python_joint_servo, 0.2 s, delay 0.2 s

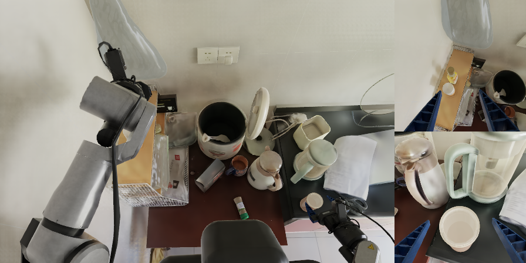R joints 23 -31 -35 -92 83 -52 17, 299 -474 210, 81 21 -55, 25 -97 0, 101. L joints 7 166 33 -72 -49 -67 -134, 505 238 756, 67 22 -70, 32 -95 0, 56. Camera 71 44 1332, 47 0 -88, -3 -100 -2
right.servo_j([0.404, -0.550, -0.610, -1.611, 1.450, -0.915, 0.297])
right.gripper.move(0.101)
left.servo_j([0.126, 2.893, 0.573, -1.263, -0.851, -1.174, -2.339])
left.gripper.move(0.056)

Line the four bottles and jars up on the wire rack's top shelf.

right.servo_j([0.298, -0.518, -0.553, -1.448, 1.464, -0.891, 0.186])
left.gripper.move(0.057)
